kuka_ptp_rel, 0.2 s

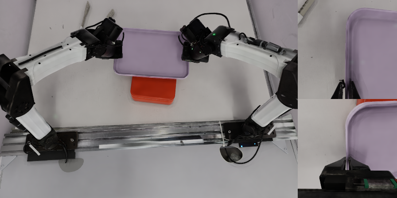R joints 41 94 70 -44 9 48, 303 -172 116, 36 11 -92, 12 98 17, 5. L joints -44 101 77 -38 -12 -35, 338 126 130, 47 -16 -87, -14 -99 10, 5. Camera -151 18 890, 34 -2 -94, -6 -100 0

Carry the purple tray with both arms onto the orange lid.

R: PTP_REL {A1 4.14, A2 -3.46, A3 -3.73, A4 -0.72, A5 1.61, A6 5.03}
R: GRIP(0.0)
L: PTP_REL {A1 -2.58, A2 -3.28, A3 -3.97, A4 0.19, A5 -0.86, A6 -1.64}
L: GRIP(0.0)
